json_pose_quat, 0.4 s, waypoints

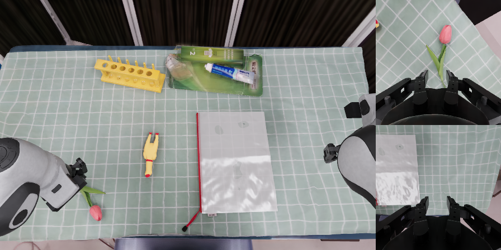R 421 -370 217, 1 1 -100, 9 -100 -1, 40. L 329 332 75, 0 0 -100, -78 63 0, 41. Camera 236 -8 845, 36 3 -93, 7 -100 0
{"right": {"position": [0.421, -0.370, 0.217], "rotation": [0.005, -0.999, -0.047, -0.003], "gripper": 0.040}, "left": {"position": [0.329, 0.332, 0.075], "rotation": [0.001, -0.433, 0.902, -0.001], "gripper": 0.041}}

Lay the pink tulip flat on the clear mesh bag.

{"right": {"position": [0.417, -0.372, 0.224], "rotation": [0.000, -0.999, -0.043, -0.002], "gripper": 0.041}, "left": {"position": [0.337, 0.351, 0.065], "rotation": [0.002, -0.476, 0.880, -0.001]}}
